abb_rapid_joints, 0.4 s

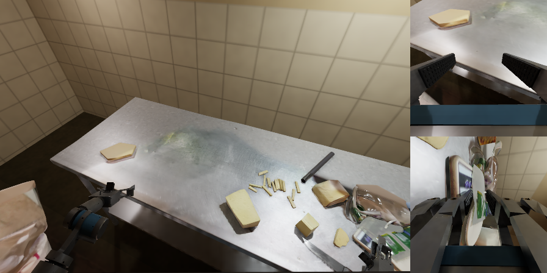R joints 75 -61 -107 -85 -59 53 20, 322 -657 51, 67 -65 -35, 25 -25 94, 30. L joints -80 -90 104 -100 17 45 -19, 570 392 61, 73 0 -68, -1 -100 -2, 93. Torso joints 311. Base. Camera 51 1 863, 73 0 -68, 0 -100 -1
T_ROB_R: MoveAbsJ [74.6,-60.7,-107.3,-85.5,-59.1,53.3,19.5], vmax, fine, tool0;
T_ROB_R: g_MoveTo 29.8;
T_ROB_L: MoveAbsJ [-79.8,-89.8,104.2,-100.0,17.2,44.7,-19.1], vmax, fine, tool0;
T_ROB_L: g_MoveTo 92.7;
Set_torso [310.8];
Set_base [0.0,0.0,0.0];

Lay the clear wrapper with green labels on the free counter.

T_ROB_R: MoveAbsJ [75.9,-59.7,-106.5,-84.6,-57.4,52.0,18.5], vmax, fine, tool0;
T_ROB_R: g_MoveTo 0.0;
